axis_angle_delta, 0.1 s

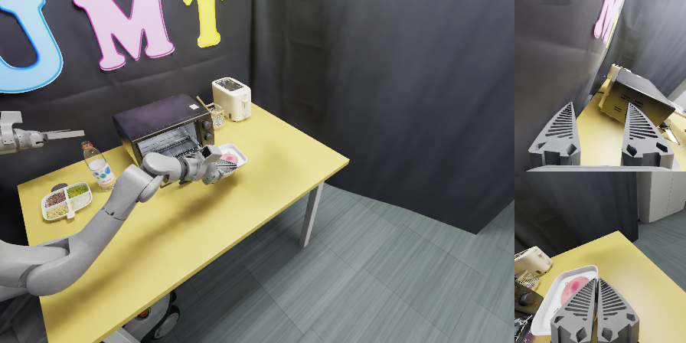R 655 -303 115, 85 -3 -53, -25 -90 -35, 4. L 339 273 176, 94 3 -35, 15 -94 31, 119. Camera 184 -827 747, 55 48 -68, 65 -76 0

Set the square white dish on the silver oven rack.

right position: -1.7 1.7 -0.2; rotation: -0.15 0.15 0.98 2.7; gripper: 0.0
